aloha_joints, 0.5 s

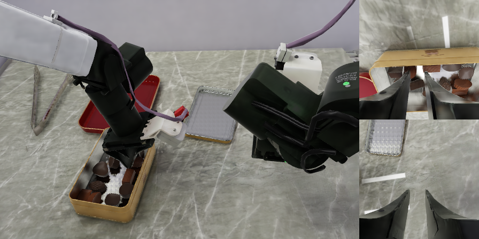R joints 60 70 43 -37 50 56, 214 -139 138, 81 -12 -58, -15 -99 1, 27. L joints -32 102 61 -42 19 69, 261 117 41, -8 -34 -94, -97 22 0, 28. Camera -138 12 516, 73 2 -68, 0 -100 -2
[-0.557, 1.774, 1.068, -0.739, 0.336, 1.212, 0.31, 1.049, 1.221, 0.752, -0.646, 0.867, 0.986, 0.30]

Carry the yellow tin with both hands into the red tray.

[-0.556, 1.739, 1.078, -0.733, 0.323, 1.196, 0.29, 1.049, 1.221, 0.752, -0.646, 0.867, 0.986, 0.29]
